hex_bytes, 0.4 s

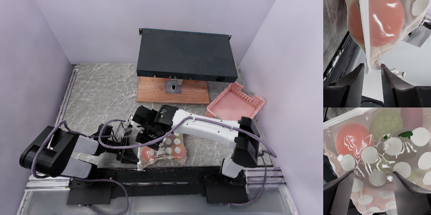R -12 718 259, -27 96 10, 35 0 94, 60. L -99 789 193, 96 22 -15, 24 -96 13, 26. Camera 855, 2 86 52, 100 -2 0

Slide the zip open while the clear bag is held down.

8047EF8088027FB7EF5187F87F57C68017F1814B52
